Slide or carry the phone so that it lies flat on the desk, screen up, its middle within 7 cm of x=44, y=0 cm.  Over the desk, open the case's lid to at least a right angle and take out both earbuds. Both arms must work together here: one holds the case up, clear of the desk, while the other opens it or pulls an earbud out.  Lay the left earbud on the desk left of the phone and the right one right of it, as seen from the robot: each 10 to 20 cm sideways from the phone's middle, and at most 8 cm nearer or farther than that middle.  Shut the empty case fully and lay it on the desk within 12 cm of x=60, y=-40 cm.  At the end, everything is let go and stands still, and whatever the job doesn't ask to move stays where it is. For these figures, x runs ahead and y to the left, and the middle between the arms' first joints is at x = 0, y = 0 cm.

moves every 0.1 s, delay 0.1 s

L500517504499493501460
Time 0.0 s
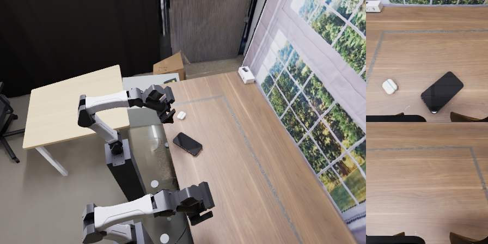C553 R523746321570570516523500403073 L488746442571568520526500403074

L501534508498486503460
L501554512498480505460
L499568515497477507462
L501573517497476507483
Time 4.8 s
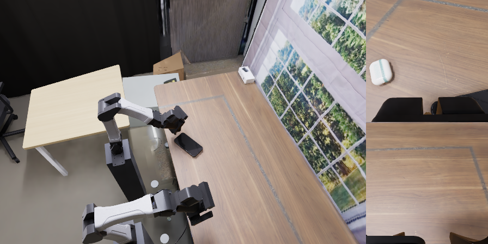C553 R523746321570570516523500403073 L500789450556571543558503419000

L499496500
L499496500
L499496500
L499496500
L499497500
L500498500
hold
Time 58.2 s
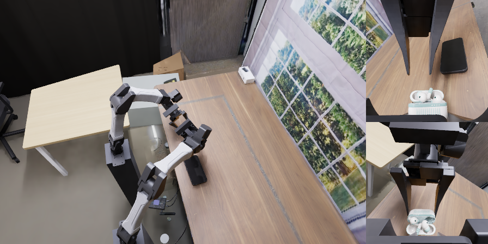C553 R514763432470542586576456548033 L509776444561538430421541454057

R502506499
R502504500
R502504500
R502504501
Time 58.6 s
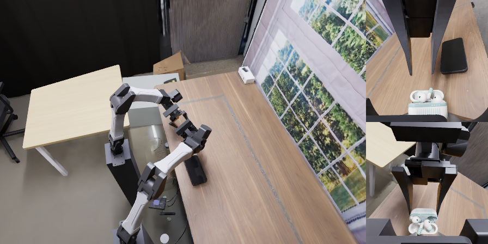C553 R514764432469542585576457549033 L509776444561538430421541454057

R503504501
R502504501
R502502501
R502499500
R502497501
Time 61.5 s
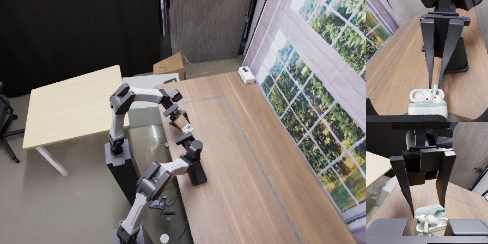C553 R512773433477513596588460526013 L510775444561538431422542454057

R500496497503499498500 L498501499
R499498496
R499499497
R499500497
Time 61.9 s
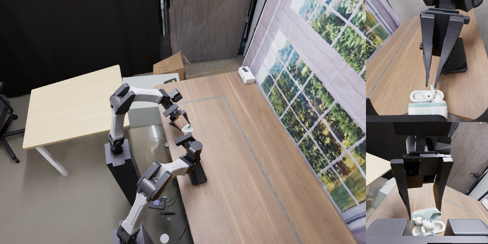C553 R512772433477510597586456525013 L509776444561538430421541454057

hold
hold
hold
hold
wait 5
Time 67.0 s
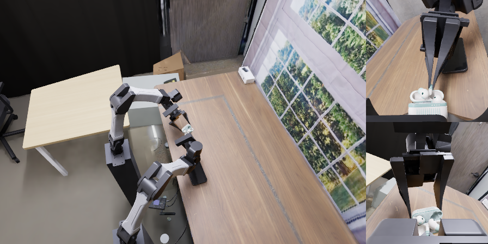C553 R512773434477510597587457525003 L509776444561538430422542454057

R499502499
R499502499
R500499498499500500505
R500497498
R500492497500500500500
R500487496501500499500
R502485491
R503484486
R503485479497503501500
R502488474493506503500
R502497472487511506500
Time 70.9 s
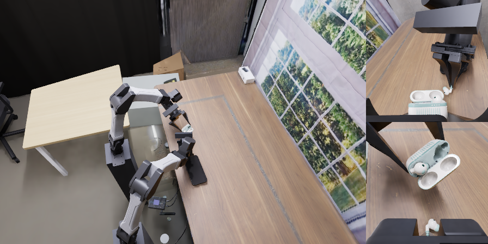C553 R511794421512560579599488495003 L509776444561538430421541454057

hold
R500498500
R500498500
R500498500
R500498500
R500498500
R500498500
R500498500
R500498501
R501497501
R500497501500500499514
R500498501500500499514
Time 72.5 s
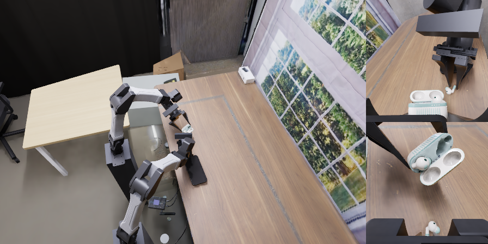C553 R510795421512561579599488495018 L509776444561538430421541454057

R501498500
R501491498501500499500
R501486497502499499500
R501472496505499497500
R502458494507499495500
R502450493509492493515
R504448494509485490515
R504456495508479490509
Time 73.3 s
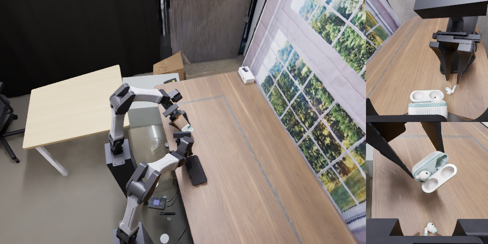C553 R510786420512556582599484497029 L509776444561538430421541454057

R503466495506476490500
R499471500505474491500
R496470504506472491500
R494472509507471490500
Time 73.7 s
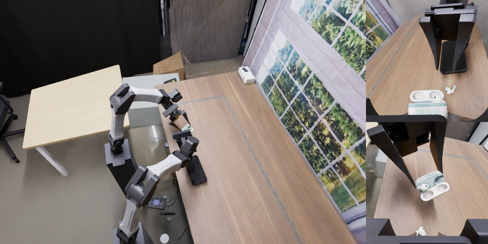C553 R512777420501550587595474515034 L509776444561538430421541454057

R493478511506471491500
R492491513504471492500
R491503513502472493500
R489513515500478497500
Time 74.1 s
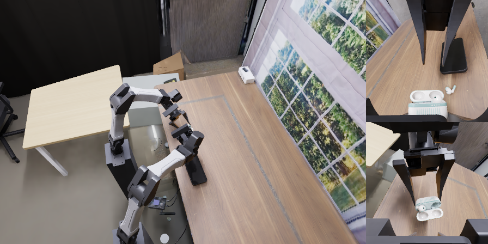C553 R512766426484543589584459535034 L509776444561538430421541454057

R488517517499485500500
R488517517499491502500
R489514516499494502500
R489509512499495502500
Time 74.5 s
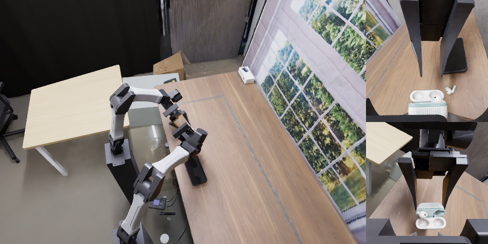C553 R511769430474543586578456545034 L509776444561538430421541454057

R493505508499496502500
R497504503500498502500
R499505501
R499506500
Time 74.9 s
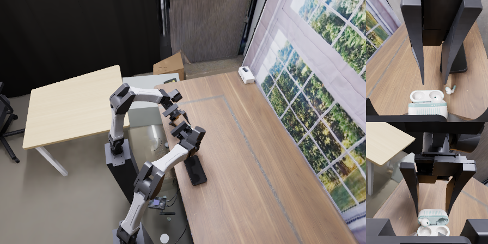C553 R509769433473543586577456547034 L509776444561538430421541454057

R499507500
R499506500
R499506500
R500503500
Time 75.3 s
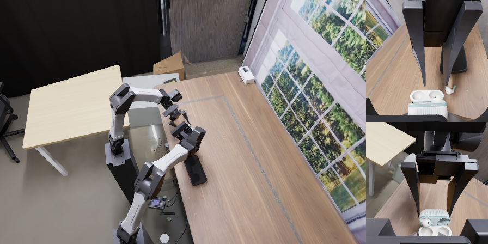C553 R509770433471543585577457548034 L509776444561538430421541454057

hold
R501498500
R501498500
hold
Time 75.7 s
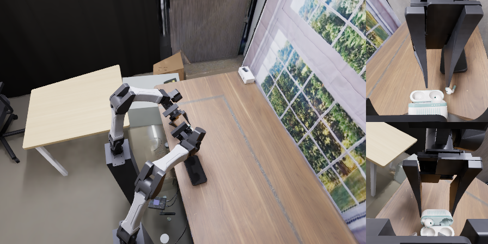C553 R508771433470543585577458548034 L509776444561538430421541454057

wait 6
R499500503
R497502506
R497503507
R497505509
R496506510
R496505509
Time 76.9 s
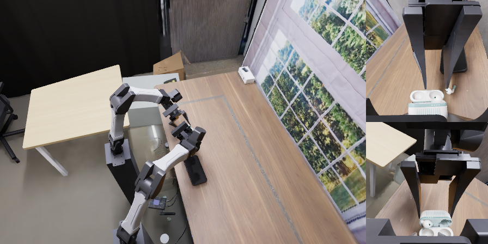C553 R508771434470543585577458548034 L509776444561538430421541454057

R497504508
R499503507
R500502506
R500503505
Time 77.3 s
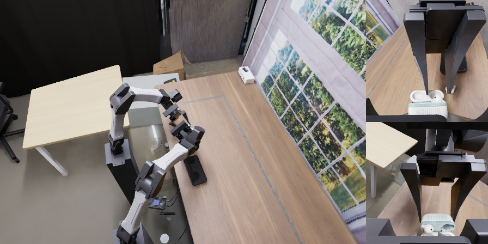C553 R507772435469542585577458549034 L509776444561538430421541454057

R500503504
R500503504
R501503503
R500504503
R500503503
R500502502
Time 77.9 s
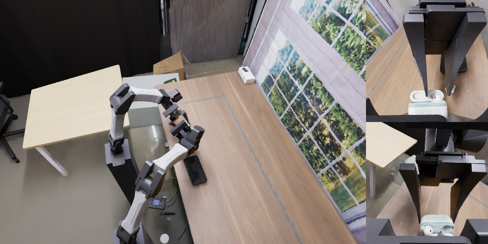C553 R507772436470543585577458548034 L509776444561538430421541454057

R501502500
R501501499
hold
hold
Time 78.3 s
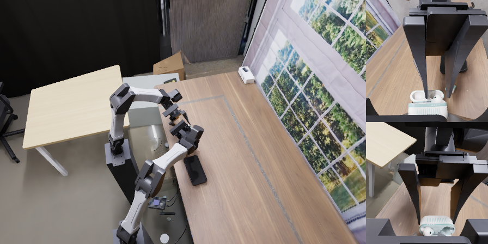C553 R507772437471543585577457548034 L509776444561538430421541454057

hold
hold
R500502499
R499502499
R499502499
R499502499
R499503499
R499503498
R499503498
R499502498
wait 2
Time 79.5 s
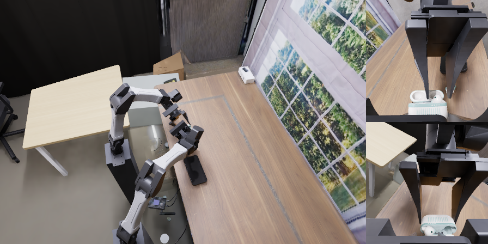C553 R507773437471543585577458548034 L509776444561538430421541454057

hold
R499498500
R499498501
R499498501
R499498501
R499498501
R499498501
R499498501
R499498501
R499498501
R499498501
R499498501
R499498501
R499498501
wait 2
R501498500
R501498500
R501498500500500499495
R501498500500500499495
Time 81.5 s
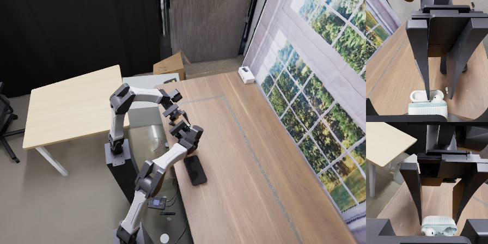C553 R507773437471543585577458548032 L509776444561538430421541454057

R501498500500500499493
R501498500500500500493
R501498500500500500495
R500498500500500500493
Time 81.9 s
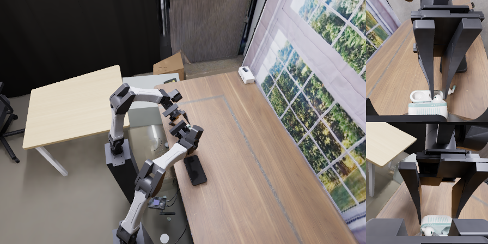C553 R507773437471544585577458548019 L509776444561538430421541454057

R499500499500500500493
R499500499500500500493
R499500499500499500495
R499500499500499500495
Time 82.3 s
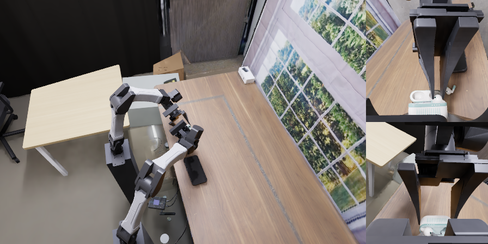C553 R507773437471544585577458548012 L509776444561538430421541454057

R499500499500499500495
R499500499500500500507
hold
R500500499
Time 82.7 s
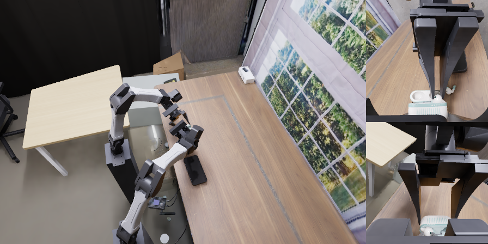C553 R507773437471544585577457548011 L509776444561538430421541454057

R500499498
R500498497
R501498496
R501497495
R502496494
R503495491
R503494489
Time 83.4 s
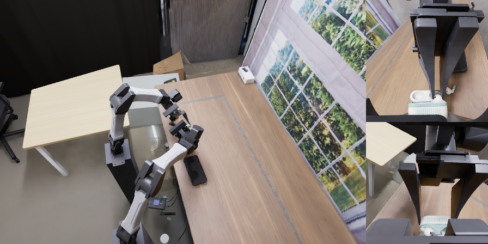C553 R507773437471544585576457548011 L509776444561538430421541454057

R503492486
R504490482
R506488477
R508486473
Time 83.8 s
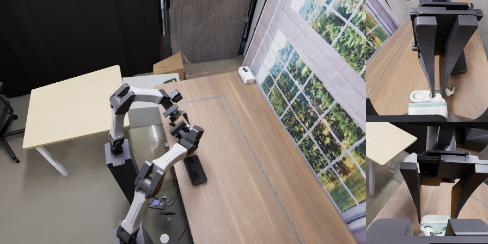C553 R507772435471544585576457548011 L509775442560537429421541454056

R511484464500502502500 L500502505
R513483458500503502500 L500502504
R513484454500508503500 L500501502
R512485454500513505500
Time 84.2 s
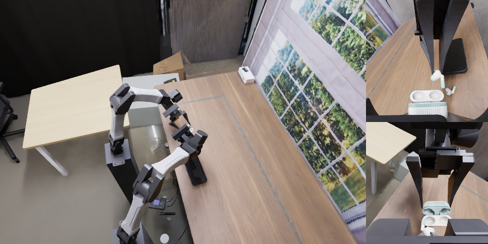C553 R511769425473545585578459546011 L510776443561538430421542454056

R509487463500513505500
R513487466501516504500
R518488466501518502500
R519491465500519502500
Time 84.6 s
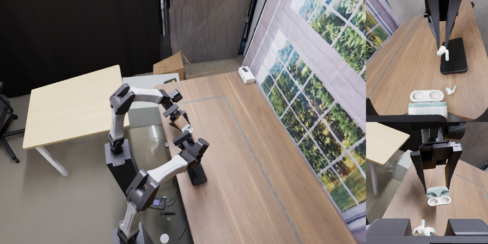C553 R512766412480546587586465538011 L510776443561538430421542454056

R522492462500520502500
R523492461500521502500
R521495462500520502500
R521497460500521503500
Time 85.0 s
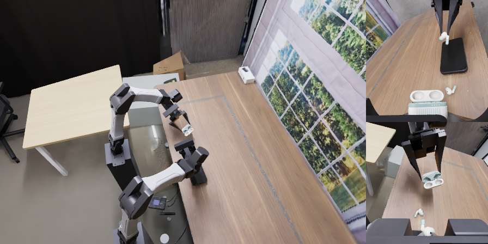C553 R516766400493547588593470523011 L510776443561538430421542454056

R521499459500521503500
R519500461500520503500
R520501460499520503500
R520503459499521503500
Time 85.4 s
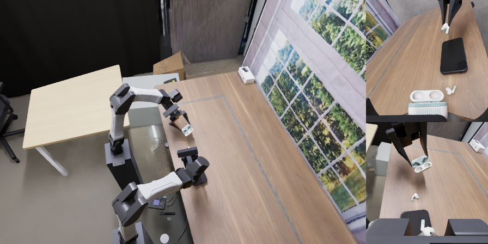C553 R519767387507549587597475506011 L510776443561538430421542454056

R518504463499519502500
R518507461499521503500
R518509460499522503500
R516508465499520503500
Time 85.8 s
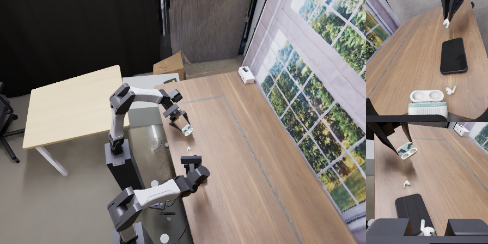C553 R523769375520553583597480490011 L510776443561538430421542454056

R517511464499521503500
R518513464499523503500
R515512470499519502500
R516516469499521503500
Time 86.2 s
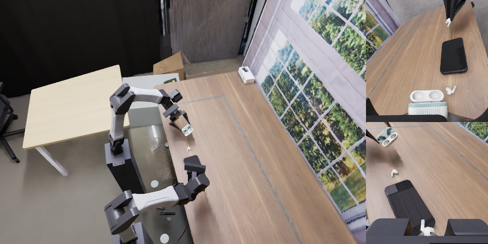C553 R525774364531557576595485472011 L510776443561538430421542454056

R518518469499523503500
R515513476499519501500
R515516478499516500500
R514516483500512499500
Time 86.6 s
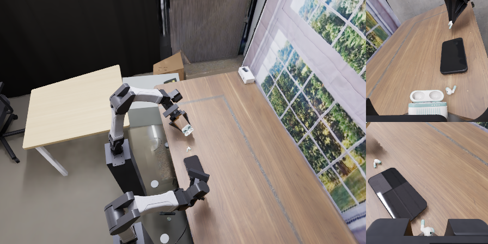C553 R528780357541561568590488457011 L510776443561538430421542454056

R514520483501511499500
R512518486500509499500
R511520490500507499500
R509519493500505499500
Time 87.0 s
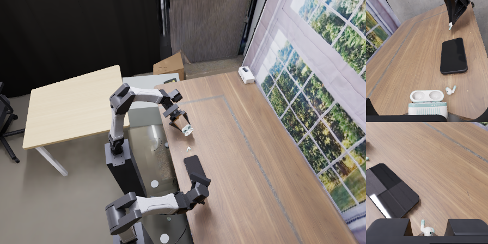C553 R529783353545561565586488451011 L510776443561538430421542454056

R509519494501504499500
R508518493501504500500
R507515494501503500500
R506514495
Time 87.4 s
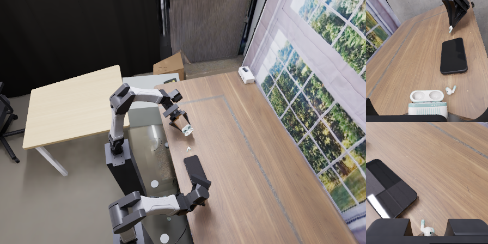C553 R530788352547561564585488449011 L510776443561538430421542454056

R505514496
R504516497
R503515497
R503512497
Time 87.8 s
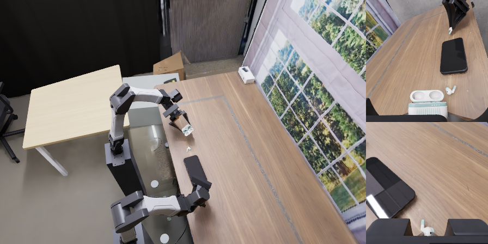C553 R531789352547560564585487449011 L510776443561538430421542454056

R503509497
R504507497
R503508497
R501508497
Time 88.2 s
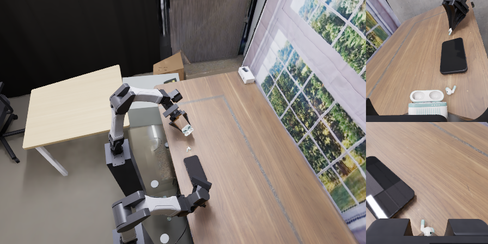C553 R532791352548560564585487449011 L509776443561538430421542454056

R500505498
hold
R502499500
R501499500
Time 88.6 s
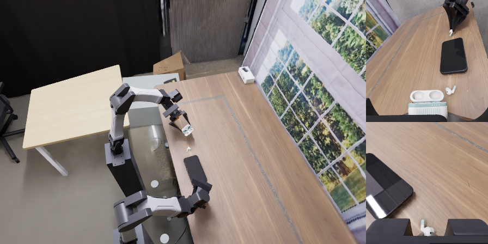C553 R532793351548560564584488448011 L509776443561538430421542454056

hold
hold
hold
R499500500500500500517
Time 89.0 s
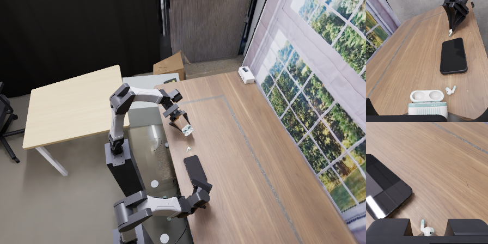C553 R532793351549560564584488447011 L509776443561538430421542454056

R500500501500500500517
R499500501500500500511
hold
hold
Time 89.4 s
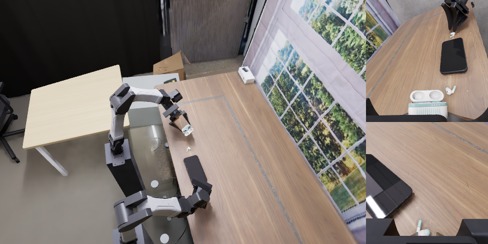C553 R532793351549560564584488447029 L509776443561538430421542454056

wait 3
R500494498500500498500
R500488497501500497500
R500473496502500493500
R502458497504500489500
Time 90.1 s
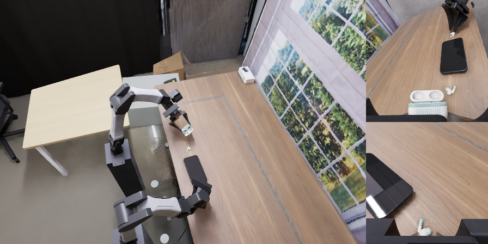C553 R531793351548560564584488447028 L509776443561538430421542454056

R502453501504492487495
R502459505504484489495
R498471513502477491495
R496475521501473493500
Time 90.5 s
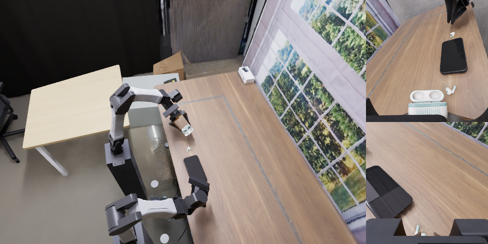C553 R532782351550552569586481452021 L509776443561538430421542454056

R494476533501471492500
R493479539501470493500
R490485544501471494500
R486488549501470494500
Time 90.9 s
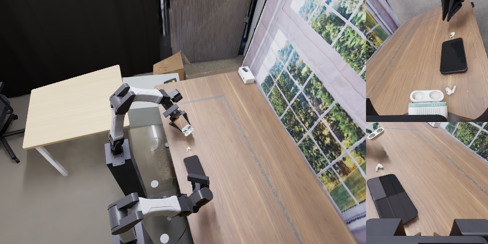C553 R533776359536547581593475473020 L509776443561538430421542454056

R487491539501477496500
R488491538501479496500
R490491539500479495500
R492491538500481495500
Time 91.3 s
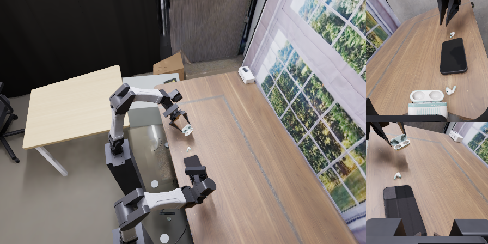C553 R530774371518545587596471495020 L509776443561538430421542454056

R490491542501480495500
R489493542501480495500
R490494541501481496500
R489495543501480496500
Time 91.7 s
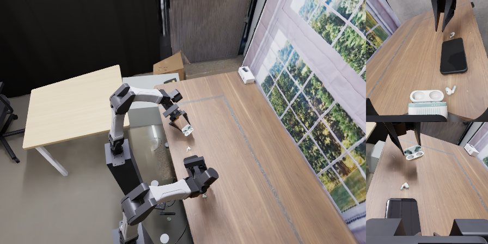C553 R529773382506544590594467510020 L509776443561538430421542454056

R488495543501480496500
R489495541501481496500
R487497542501480496500
R485499542500479496500
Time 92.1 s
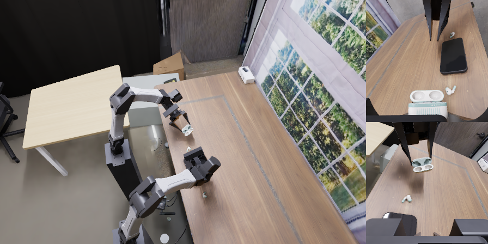C553 R528772398490543590588462528020 L509776443561538430421542454056

R486500539500480496500
R484502539500484497500
R483503539500488499500
R484504541500491500500
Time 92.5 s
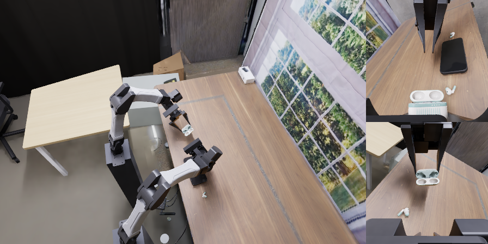C553 R526773411477543587580457542020 L509776443561538430421542454056

R485505544500493500500
R486506545500496500500
R490505533
R495505528
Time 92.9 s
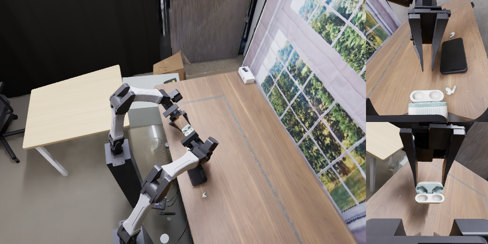C553 R520775424469542585576457548020 L509776443561538430421542454056

R499504525
R503503524500503498500
R501504523500502498500
R498504522
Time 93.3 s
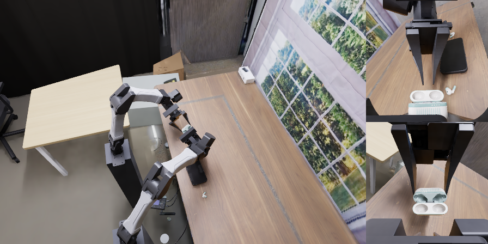C553 R518778431469543585577459549020 L509776443561538430421541454056

R498504522
R498500518
R498496514500502497500
R498489509501502497500
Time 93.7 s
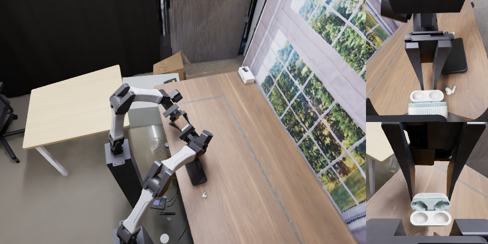C553 R516781435469543585577460549020 L509776443561538430421541454056

R498485507501501497500
R498482504501501497500
R497478502
R496475501
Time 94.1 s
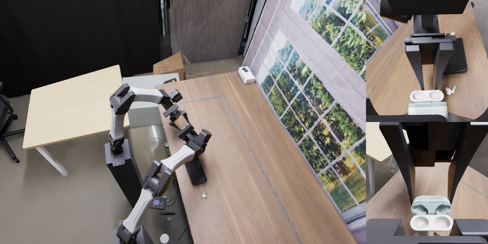C553 R516781436469544585577460549020 L509776443561538430421541454056

R494472501
R492470502
R491468503502501498500
R491469503502501498500
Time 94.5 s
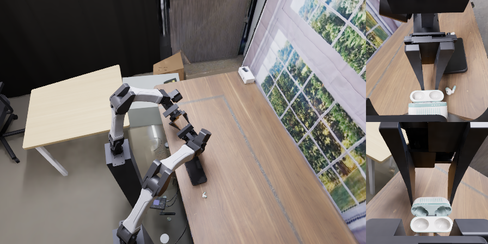C553 R515780436470544585578460549020 L509776443561538430421541454056

R492471503502500498500
R492472503502499497500
R492472503502499497500
R492472504502499497500
